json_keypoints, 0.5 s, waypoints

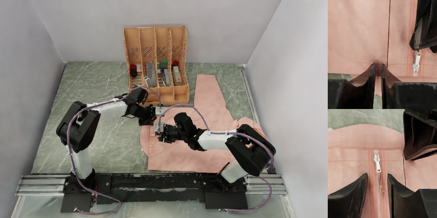R 228 -15 46, 25 82 -52, 95 -10 31, 30. L 296 18 38, -1 -72 -70, -100 2 0, 7. Camera -169 -1 947, 52 -3 -86, -1 -100 3
{"right": {"points": [197.9, -113.2, 107.9, 204.4, -12.8, 37.9, 251.5, -17.5, 53.2]}, "left": {"points": [297.2, 104.2, 121.9, 282.1, 18.5, 38.2, 309.0, 18.0, 38.2]}}

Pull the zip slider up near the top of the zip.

{"right": {"points": [196.9, -111.7, 103.9, 209.0, -11.7, 34.8, 252.7, -17.8, 49.2]}, "left": {"points": [297.3, 104.1, 121.9, 285.8, 18.3, 38.3, 305.8, 17.9, 38.3]}}
